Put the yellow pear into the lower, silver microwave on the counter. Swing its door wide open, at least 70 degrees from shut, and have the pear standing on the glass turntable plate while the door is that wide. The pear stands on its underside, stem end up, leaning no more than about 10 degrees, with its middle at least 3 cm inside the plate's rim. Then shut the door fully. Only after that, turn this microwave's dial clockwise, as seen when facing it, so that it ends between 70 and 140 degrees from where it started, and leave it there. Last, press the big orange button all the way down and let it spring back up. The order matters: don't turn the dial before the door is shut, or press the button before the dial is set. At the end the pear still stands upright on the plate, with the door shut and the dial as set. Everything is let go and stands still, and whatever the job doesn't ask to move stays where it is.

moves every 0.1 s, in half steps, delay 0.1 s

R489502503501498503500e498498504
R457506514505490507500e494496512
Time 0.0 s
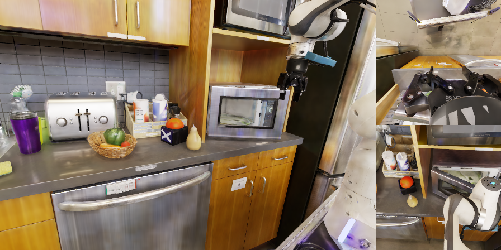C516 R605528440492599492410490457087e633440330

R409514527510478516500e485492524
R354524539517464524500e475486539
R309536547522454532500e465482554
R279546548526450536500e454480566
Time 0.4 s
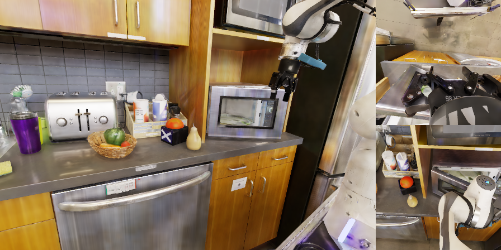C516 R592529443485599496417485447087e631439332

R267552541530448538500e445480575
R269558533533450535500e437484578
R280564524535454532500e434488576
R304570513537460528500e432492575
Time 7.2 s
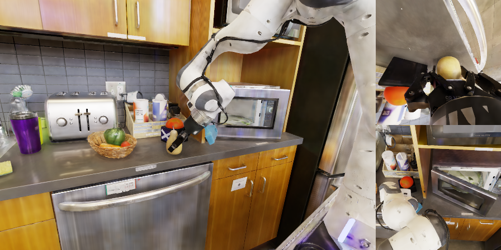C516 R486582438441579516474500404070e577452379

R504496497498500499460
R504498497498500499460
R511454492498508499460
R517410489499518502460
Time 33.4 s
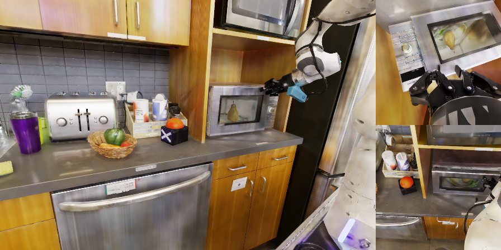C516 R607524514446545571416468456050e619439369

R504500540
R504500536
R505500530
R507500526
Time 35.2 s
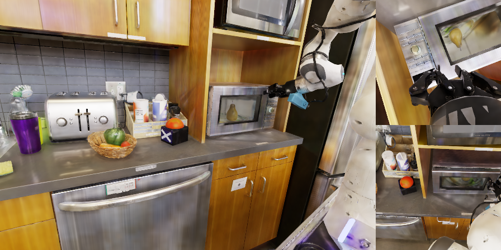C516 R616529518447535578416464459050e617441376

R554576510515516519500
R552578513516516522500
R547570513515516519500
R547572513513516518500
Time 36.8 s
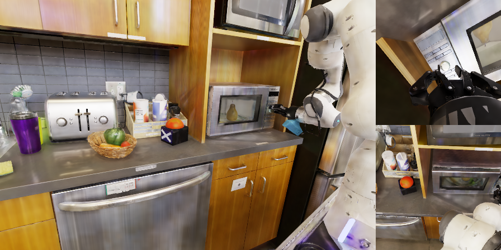C516 R631551528458505591419452465050e612457403

R502512505497502505500
R503512499497502505500
R504510497497502505500
R502508496497502505500
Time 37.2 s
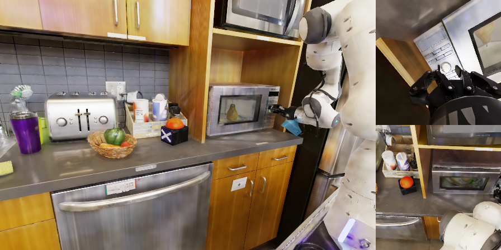C516 R630551529458505591419452465050e612458404

R502506496497502505500
R502506496
R502504496
hold
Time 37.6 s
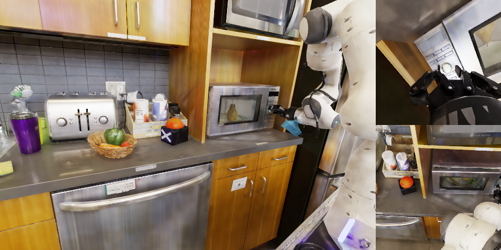C516 R631552529459505591420451466050e612458405

hold
hold
hold
R499500497497500501460
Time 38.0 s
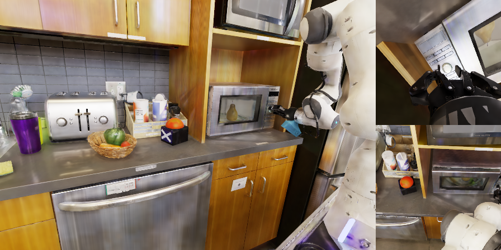C516 R631552529459505591420450466050e613458405

R499500497497500501460
R499500497497500501460
R499500497497500501463
R496498498481502537468
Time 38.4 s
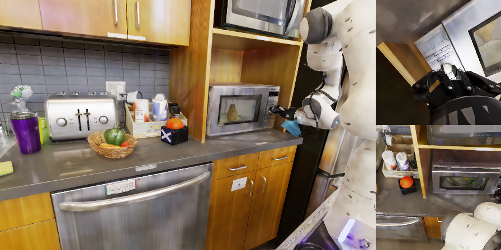C516 R631552529459505591421449467032e613458405

R496498498466504575468
R496498498451506603468
R496498498446506616490
R496498498441504623490
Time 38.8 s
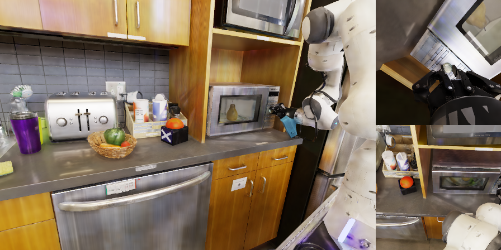C516 R631552529460504591444420479032e615458405

R496498498439504626490
R496498498439504626490
R496498498438504628490
R496498498440504629490
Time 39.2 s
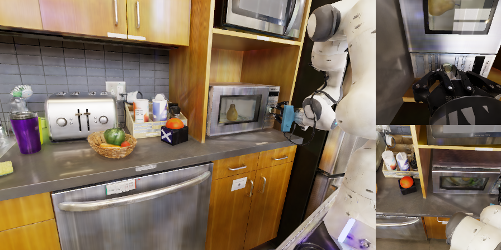C516 R631552529460504592505400507032e619457404

R496498498440504629490
R496498498457502591490
R496498498472500553490
R496498498485498524490
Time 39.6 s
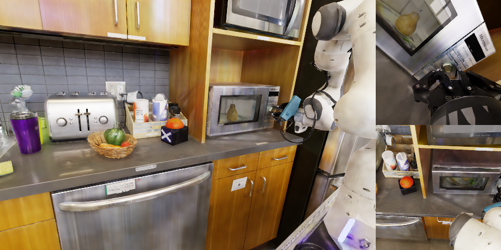C516 R631552529460504591557423529032e621457403

R496498498492498512490
R496498498495498506490
R496498498
R496498498
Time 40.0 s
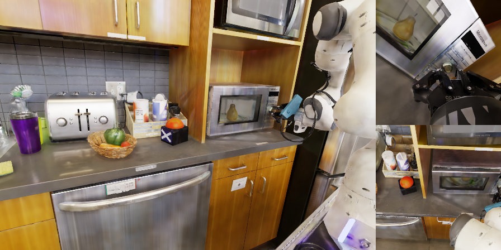C516 R631553529460504591563429531032e622457403

R496498498
R496498498
R496498498
R496498498
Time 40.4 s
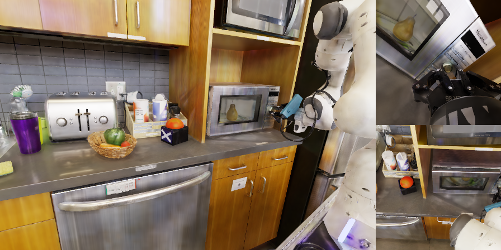C516 R631553529459505591564430532032e622456403

R496498498
R496498498
R496498498
R496498498500500500514
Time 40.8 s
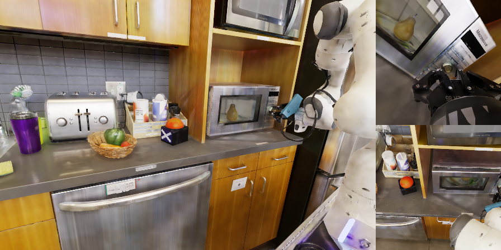C516 R631553529459506591563430533032e622456403

R496498498500500500512
R499496468499496493512
R505496437498494486506
R514498430498496486500
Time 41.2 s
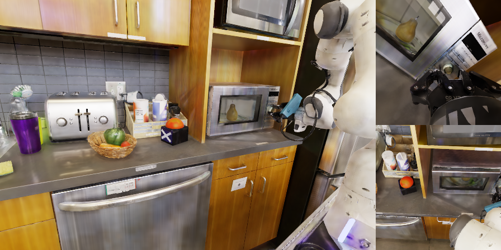C516 R629552528457507590561429535044e622455402

R503496425498494474500
R485498425496490464500
R467494429496486455500
R459490431496484451500
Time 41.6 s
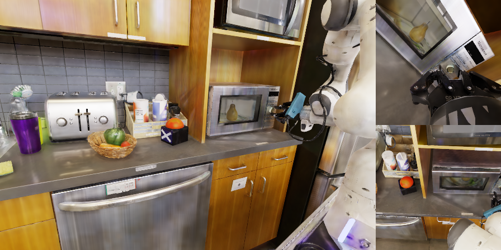C516 R628552518452514587550423540044e623451395

R450488431496482451500
R446488431496482451500
R438490428496482451500
R432490427496482451500
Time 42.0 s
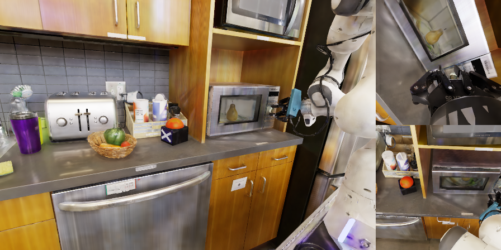C516 R621550510448530580525415547044e621444385

R449494442498488465500
R444494444498488470500
R437498443500488470500
R433502443498488470500
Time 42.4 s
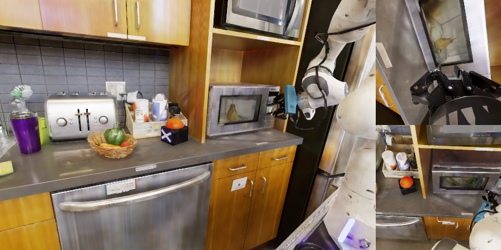C516 R612548502449541576505414550044e619440374

R421500439498486470500
R418498437498486470500
R416496436498486470500
R438500450498490478500
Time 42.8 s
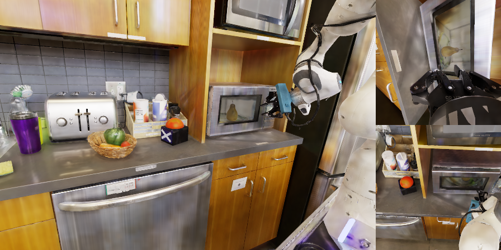C516 R601547495452551571488415552044e618438366

R438500450498490478500
R436502449497488476500
R426504443496486473500
R439506453498488478500
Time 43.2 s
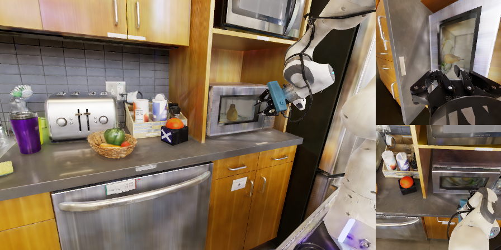C516 R591546488455558568474418552044e617437359

R434504450495490479500
R433506447496490478500
R424506443493488474500
R435508453493490483500
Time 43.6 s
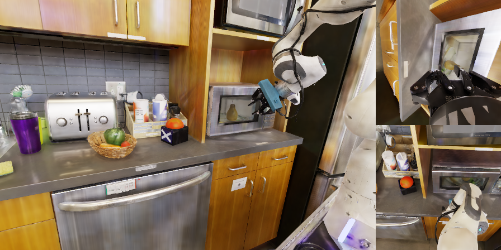C516 R582545482459564565460423550044e616436355

R431508451493490483500
R430510448492490480500
R424512443492490476500
R434512450491492482500
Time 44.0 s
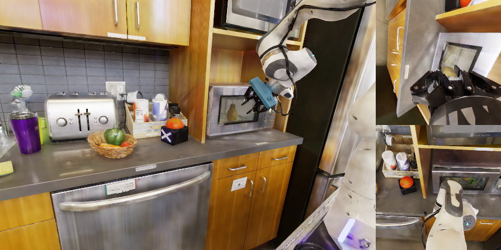C516 R572543477463569562448429549044e615436353

R440514451492492485500
R457518457492494489500
R452522448489494486500
R442522438490492481500
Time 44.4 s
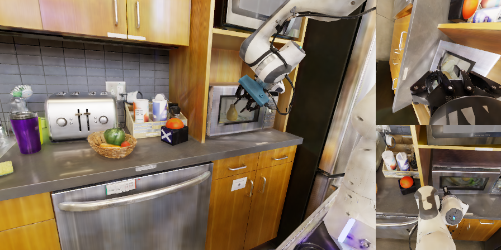C516 R562541472467573560439435546044e613436350

R456524446489496483500e450506440
R450528436486494479500e437512427
R450530431483494476500
R446524431483492473500
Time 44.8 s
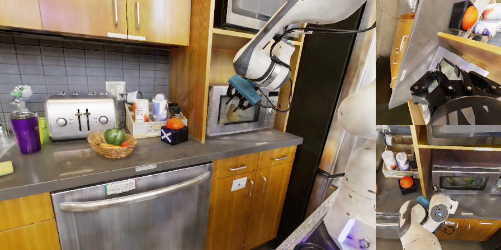C516 R552540466472576559431441542044e607437342

R468522445484496478500
R464516448484496478500
R458512451485496477500
R442508447484494474500
